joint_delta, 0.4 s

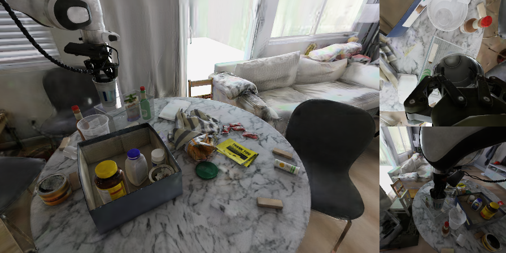R joints 49 29 -38 -89 22 114 -15, 649 232 241, 0 5 -100, -36 93 5, 56. Camera 230 -506 551, 67 47 -57, 57 -82 0

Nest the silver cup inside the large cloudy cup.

R503506492528470468529532
